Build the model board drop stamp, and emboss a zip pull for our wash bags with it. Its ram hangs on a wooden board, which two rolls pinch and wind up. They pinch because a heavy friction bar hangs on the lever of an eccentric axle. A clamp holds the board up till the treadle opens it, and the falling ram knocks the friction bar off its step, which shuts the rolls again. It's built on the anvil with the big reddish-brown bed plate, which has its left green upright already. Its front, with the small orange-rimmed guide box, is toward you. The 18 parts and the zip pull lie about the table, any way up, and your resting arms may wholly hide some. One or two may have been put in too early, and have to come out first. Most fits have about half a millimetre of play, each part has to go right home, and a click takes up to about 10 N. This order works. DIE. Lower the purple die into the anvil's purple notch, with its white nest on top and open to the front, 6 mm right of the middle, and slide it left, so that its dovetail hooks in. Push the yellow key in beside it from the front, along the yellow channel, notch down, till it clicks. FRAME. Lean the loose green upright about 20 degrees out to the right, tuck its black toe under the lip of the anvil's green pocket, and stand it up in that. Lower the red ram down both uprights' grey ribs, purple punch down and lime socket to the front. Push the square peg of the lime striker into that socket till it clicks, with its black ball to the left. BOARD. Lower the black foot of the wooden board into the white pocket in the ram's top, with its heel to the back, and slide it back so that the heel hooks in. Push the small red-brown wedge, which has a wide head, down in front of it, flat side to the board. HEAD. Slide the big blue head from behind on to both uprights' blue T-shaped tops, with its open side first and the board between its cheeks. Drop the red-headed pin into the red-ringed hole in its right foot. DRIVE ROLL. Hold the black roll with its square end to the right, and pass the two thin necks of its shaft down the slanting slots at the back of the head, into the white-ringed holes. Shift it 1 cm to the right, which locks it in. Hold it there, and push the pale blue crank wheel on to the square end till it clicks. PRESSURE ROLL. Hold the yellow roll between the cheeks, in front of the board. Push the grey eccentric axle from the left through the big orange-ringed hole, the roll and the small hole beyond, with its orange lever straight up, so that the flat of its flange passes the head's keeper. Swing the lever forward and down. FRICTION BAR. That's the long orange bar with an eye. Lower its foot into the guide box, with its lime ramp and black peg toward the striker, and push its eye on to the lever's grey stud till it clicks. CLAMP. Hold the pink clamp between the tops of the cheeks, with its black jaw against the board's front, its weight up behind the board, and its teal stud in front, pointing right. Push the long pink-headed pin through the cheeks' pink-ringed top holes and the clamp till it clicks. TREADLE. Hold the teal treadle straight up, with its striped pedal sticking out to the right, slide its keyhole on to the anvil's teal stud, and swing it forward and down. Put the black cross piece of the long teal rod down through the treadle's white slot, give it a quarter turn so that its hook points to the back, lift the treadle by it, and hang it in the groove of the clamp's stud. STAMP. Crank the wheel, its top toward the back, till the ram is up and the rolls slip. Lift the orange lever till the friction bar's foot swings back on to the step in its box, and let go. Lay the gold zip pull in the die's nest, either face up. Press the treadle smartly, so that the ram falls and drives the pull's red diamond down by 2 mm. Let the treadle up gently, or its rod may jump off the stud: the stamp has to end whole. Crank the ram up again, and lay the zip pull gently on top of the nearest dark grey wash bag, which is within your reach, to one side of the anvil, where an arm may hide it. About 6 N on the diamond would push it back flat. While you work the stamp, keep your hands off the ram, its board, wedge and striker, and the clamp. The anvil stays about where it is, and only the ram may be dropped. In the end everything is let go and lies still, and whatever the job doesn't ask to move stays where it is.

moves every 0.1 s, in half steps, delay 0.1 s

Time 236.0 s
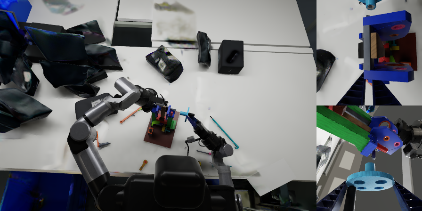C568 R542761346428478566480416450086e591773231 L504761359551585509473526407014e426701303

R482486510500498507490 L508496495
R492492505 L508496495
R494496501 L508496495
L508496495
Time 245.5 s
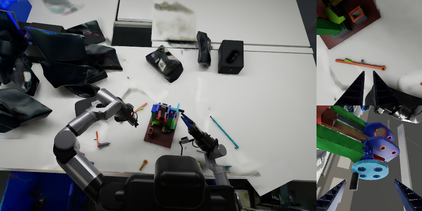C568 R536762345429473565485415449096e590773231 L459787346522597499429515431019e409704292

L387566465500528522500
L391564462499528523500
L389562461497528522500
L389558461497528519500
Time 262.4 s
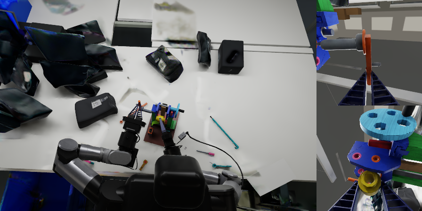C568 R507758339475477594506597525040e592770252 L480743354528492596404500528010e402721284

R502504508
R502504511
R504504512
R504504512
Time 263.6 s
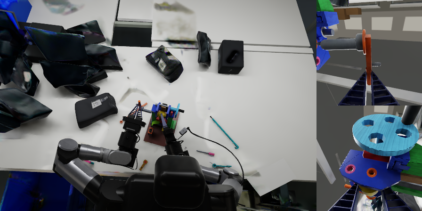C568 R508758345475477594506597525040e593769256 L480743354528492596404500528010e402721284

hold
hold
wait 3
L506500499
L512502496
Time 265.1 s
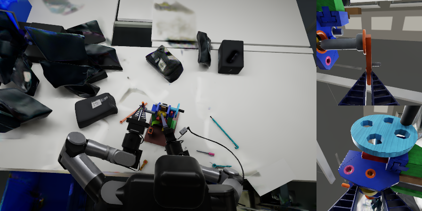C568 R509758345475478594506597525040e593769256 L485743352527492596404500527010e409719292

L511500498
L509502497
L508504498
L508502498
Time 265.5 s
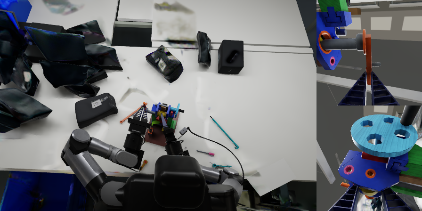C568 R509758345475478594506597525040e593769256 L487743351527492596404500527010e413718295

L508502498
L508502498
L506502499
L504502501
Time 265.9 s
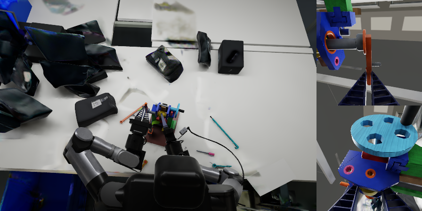C568 R509758345475478594506597525040e593769256 L489743351527492596404500527010e415718296

L504502501
L506502499
L506502499
L506502499
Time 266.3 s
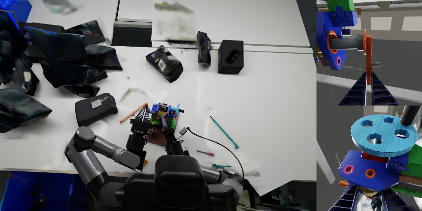C568 R509758345475478594506597525040e593769256 L489743351527492596404500527011e417718298

L507502497
L511502498
L515502495
L512502496
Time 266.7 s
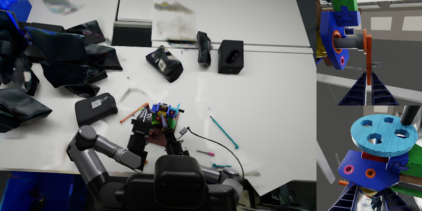C568 R509758345474478594506597525040e593769256 L491743350527492596404500527011e419718299

L514502497
L513502499
L511502498
L504502501
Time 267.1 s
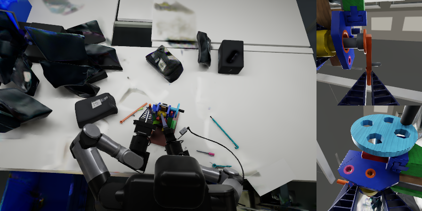C568 R509758345474478594506597525040e593769256 L494743349527492596404500527011e423718301

hold
hold
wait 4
R498498499502500501514
R498498499502500501512
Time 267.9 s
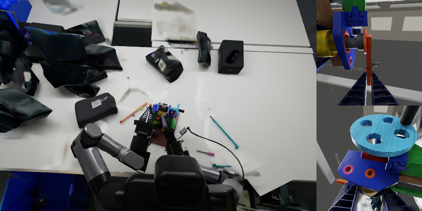C568 R509758345475478594506597525040e593769256 L494743349527492596404500527011e424718302

R500498500500500500510
hold
hold
hold
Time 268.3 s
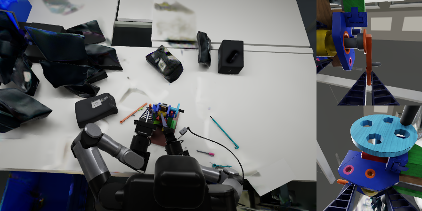C568 R509758345475477594506597525050e593769255 L494743349527493596404500527011e424718302

R507506471
R515514443
R518524428
R517522430
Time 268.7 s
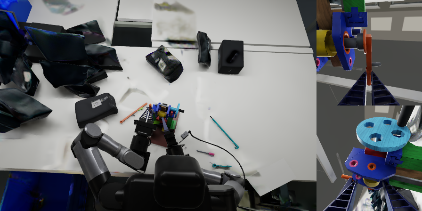C568 R511759338475476594507596526050e596769251 L494743349527493596404500527011e424718302

R532522451500498500500
R547524471501496498500e547478464
R572520463e562466452
R587514447499502502500
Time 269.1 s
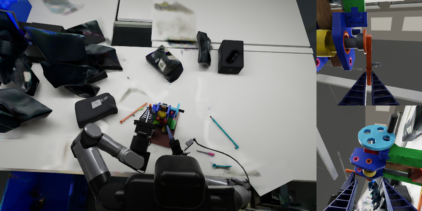C568 R518763329473475593506596527050e604766243 L494743349527493596404500527011e424718302

R581510445
R564508449496502499500
R544506462
R530504472
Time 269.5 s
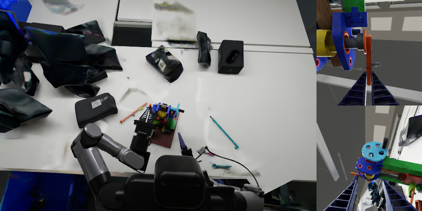C568 R533764319474476594507596526050e615757235 L494743349527493596404500527011e424718302

R516502487
R505502496
hold
hold
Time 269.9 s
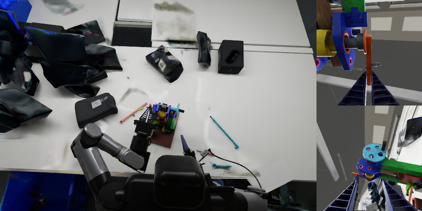C568 R536765316474476594507596526050e617754233 L494743349527493596404500527011e424718302

hold
L506502499
L512502496
L514502497
L507500500
L503500499
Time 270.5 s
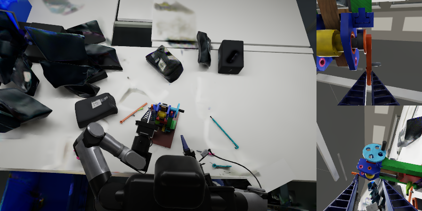C568 R536765316474477594507596526050e617754233 L497743348527493596404500527011e426719303

L502502497
L506502499
L506500502
L504498501
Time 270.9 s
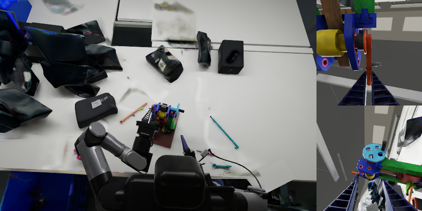C568 R536765316474477594507596526050e617754233 L498743348527493596404500527011e428719304

L506496499
L507500497
L507502497
L508504498
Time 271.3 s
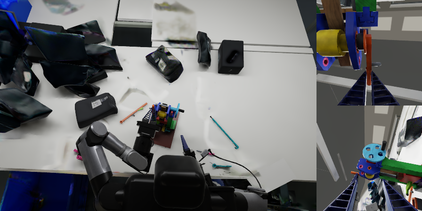C568 R536765316474477594507596526050e617754233 L498743348526492596403500526011e430718304

L512502500
L513502499
L513500494
L512502493
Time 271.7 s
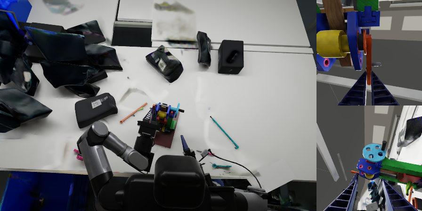C568 R536765316474477594507596526050e617754233 L499743348526492596404500527010e431719305

L508504495
L507504497
L504502498
hold
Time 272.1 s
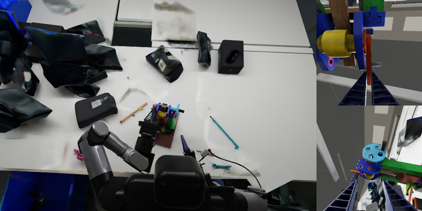C568 R536765316474477594507596526050e617754233 L500743348528492596404500528010e431719305

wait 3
L494506484507500497509
L487510472513508494500
L487512480509506497500
L494508494
L497506501
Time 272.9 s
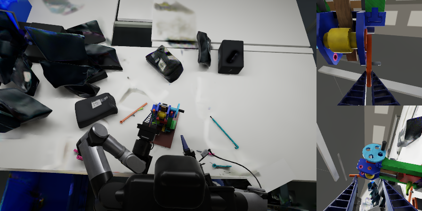C568 R536765316474477594507596526050e617754233 L499743344531485594405501532011e429723303

L497506501
L497506501
L497506501
L497504501
L497504501
L497506501
L497504501497498501514
L497504501497498501509
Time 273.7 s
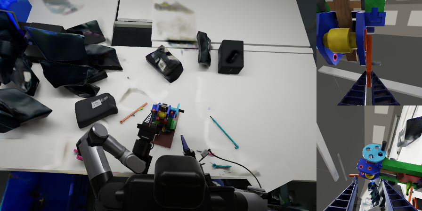C568 R536765316474477594507596526050e617754233 L499744344531486594405501532013e429723303

hold
L500494500
L500496500
hold
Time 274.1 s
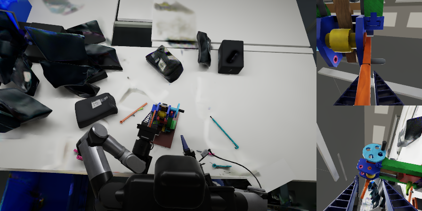C568 R536765316474477594507596526050e617754233 L499745344531487594405501531021e428723303

L500494500504512501500
L501492498508526503500
L499496502508530505500e424474463
L499498502509532504500
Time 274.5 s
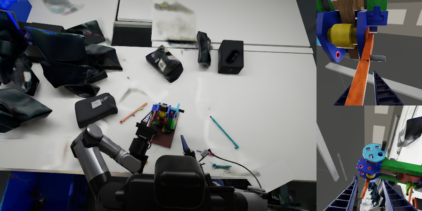C568 R536765316474477594507596526050e617754233 L500743343543483589410499543021e422719300

L498500503509532504500
L498502503510532507500
L497498505510532507500
L497500505508532505500
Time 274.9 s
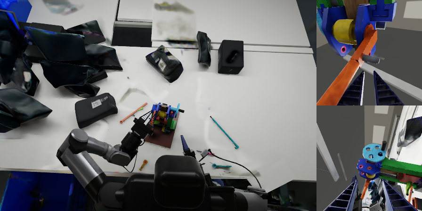C568 R536765316474477594507596526050e617754233 L501742343563478574423494564021e410714293

L498498506511532505500e475490476
L498500506511532505500e481496481
L495500508511530505500
L496498507511530505500
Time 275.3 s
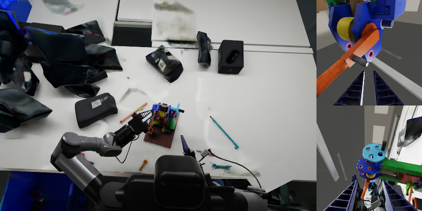C568 R536765316474477594507596526050e617754233 L501741342580475554442488581021e406711289

L498500506507516504500
L498502506e496506495
Le494508494
hold
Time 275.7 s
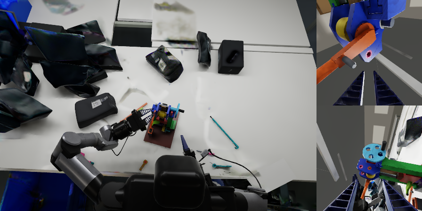C568 R536765316474477594507596526050e617754233 L500741343586475545451484585021e406711289

hold
hold
Le485520483
Le472540465
L496498502e469550456
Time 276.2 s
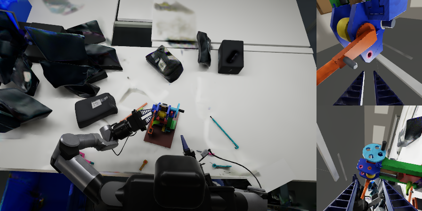C568 R536765316474477594507596526050e617754233 L501741343586475545451484586021e404714287

Le471554453
L496506502e473558449
L494516501e477564444
L492520502498498506500e478572438
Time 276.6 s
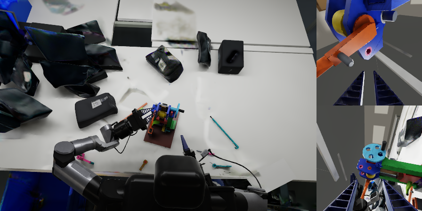C568 R536765316474477594507596526050e617754233 L502739343586473544451484586020e400722280

L490516505498498506500e482568440
L488510507
L483512511499494504500
L487512508499496504500e488544456
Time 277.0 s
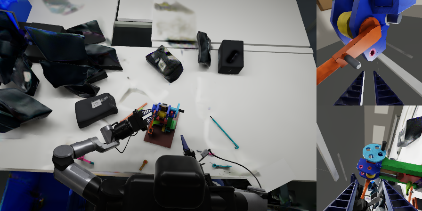C568 R536765316474477594507596526050e617754233 L502739342586473543452485586020e399726277

L488512507498496506500e488544456
L486512510500494507500
L482512512500494507500
L483510511499494504500
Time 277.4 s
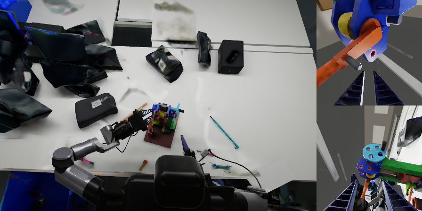C568 R536765316474477594507596526050e617754233 L502740342586473543452485587020e398729275

L486506510e494518477
L490500508
L493494507
L495496504
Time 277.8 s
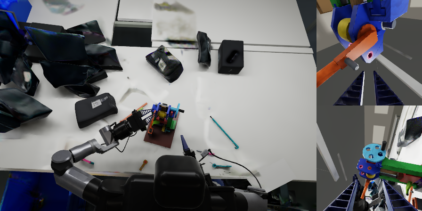C568 R536765316474477594507596526050e617754233 L501741343586475545451485586020e398731273

hold
hold
hold
hold
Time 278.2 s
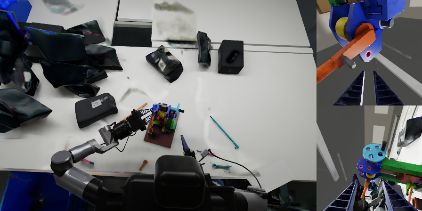C568 R536765316474477594507596526050e617754233 L500741343586475545450484585020e397731272

hold
L477504499493498500500
L452510500484496499500
L435534512471488500500
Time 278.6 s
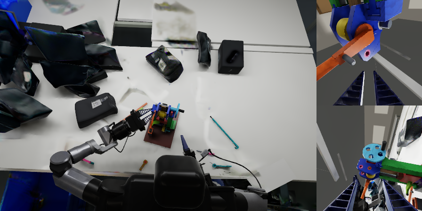C568 R536765316474477594507596526050e617754233 L497742343585477547450487585020e396729271

L428558522462484504500
L423576526456482505500
L418580528453480505500
L415584524452478504500
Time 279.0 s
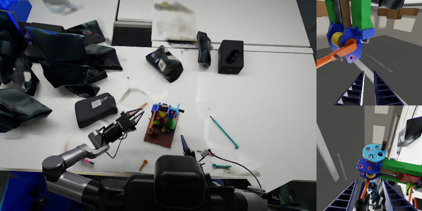C568 R536765316474477594507596526050e617754233 L482753348579493561440510579020e392723265

L415582521452476504500
L415582514452474504515
L412576510452474504516
L411574504453474503510
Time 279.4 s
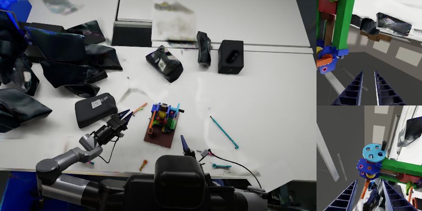C568 R536765316474477594507596526050e617754233 L464770353567519572427533560030e389715261

L411572502455474504500
L411570494455472504500
L407566492457472503500
L407560485457470503500
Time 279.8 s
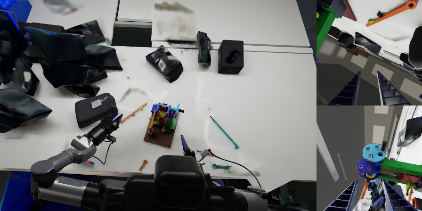C568 R536765316474477594507596526050e617754233 L446785353552545573417547530035e388708259

L404558483457468503500
L408550476458470502500
L408546473458468502500
L406540465459468504500
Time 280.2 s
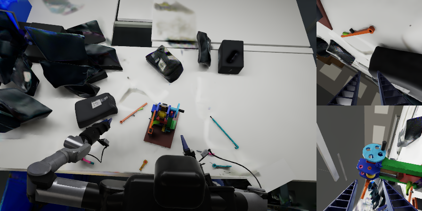C568 R536765316474477594507596526050e617754233 L427797348536568565414550495035e388703257

L406536460460466503500
L407532456460466503500
L407528452463464502500
L410518448465464503500
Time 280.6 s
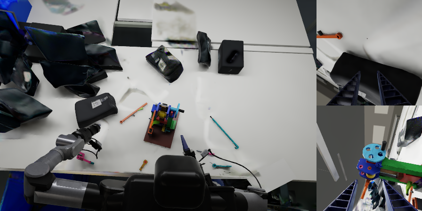C568 R536765316474477594507596526050e617754233 L408806339520585548419542459035e388699256

L409518438463464502500
L411512432464462500500
L410508429465460503500
L412506423465460503500
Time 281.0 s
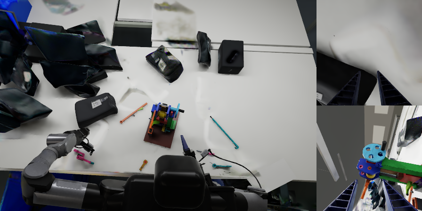C568 R536765316474477594507596526050e617754233 L390810325509596527434526430035e389697256

L415502421467460503500
L427502426472464503500
L438504434475468502500
L461510450483478501500
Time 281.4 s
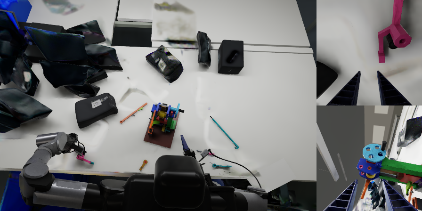C568 R536765316474477594507596526050e617754233 L374810310503600506455507411035e389697256

L479512467490486501500
L492508483496494499500
L497504493
hold
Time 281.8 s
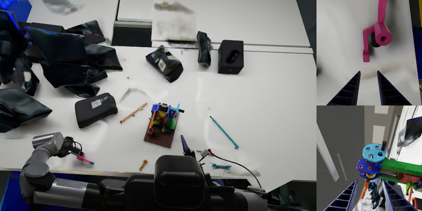C568 R536765316474477594507596526050e617754233 L370812304502600500462501407035e388698256

hold
hold
L507508504
L513516509500502500500
L510524507
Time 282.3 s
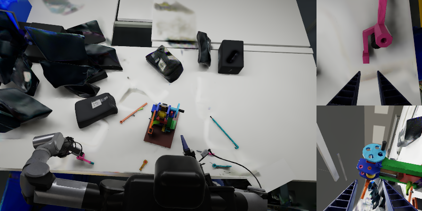C568 R536765316474477594507596526050e617754233 L371813304503600499462500407035e388699256

L504524505
L499522502
L499518502
L498516499
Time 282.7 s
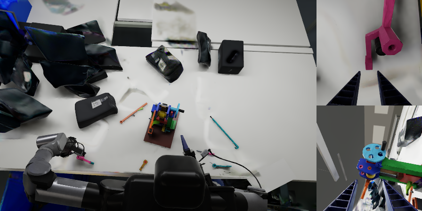C568 R536765316474477594507596526050e617754233 L372818306503600499462501408035e388703257

L498512499
L498512499
L498514499
L498512499
